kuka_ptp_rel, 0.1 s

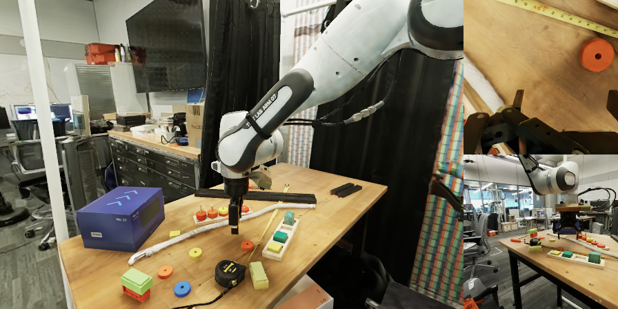R joints 3 12 2 -123 0 136 -35, 565 44 44, 0 -1 -100, -63 78 -1, 82. Camera 115 474 432, 71 -66 -25, -68 -73 -3

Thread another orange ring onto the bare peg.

PTP_REL {A1 0.26, A2 -0.10, A3 0.00, A4 -1.42, A5 0.22, A6 1.53, A7 2.27}
GRIP(81.9)
